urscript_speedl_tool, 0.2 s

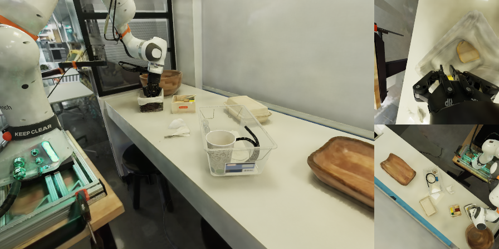R -236 358 1050, -25 96 -15, 56 27 79, 27. Camera 406, -2 45 89, 100 6 0

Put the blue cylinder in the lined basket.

speedl(in_tool([0.003, -0.058, -0.200, 0.00, 0.00, 0.00]), a=5)
rq_move(177)
